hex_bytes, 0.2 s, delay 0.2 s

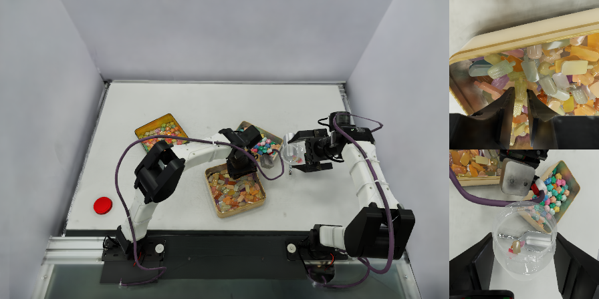R 242 770 450, -31 88 35, -14 -41 90, 73. L 51 910 438, 27 96 2, 12 -1 -99, 14. Camera 943, 1 86 52, 100 -1 0

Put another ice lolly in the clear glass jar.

800800800800800800A278767E46E48688A0818E71
